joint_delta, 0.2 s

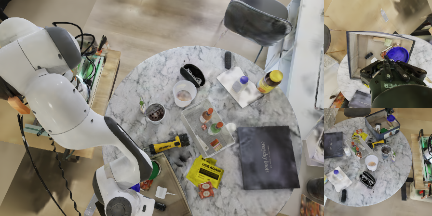R joints -33 21 -13 -121 10 143 -95, 404 -417 181, 0 -1 -100, -67 75 -1, 2. Camera 498 -303 1166, -5 28 -96, 98 19 0

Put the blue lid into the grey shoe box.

R476578511609520464471498
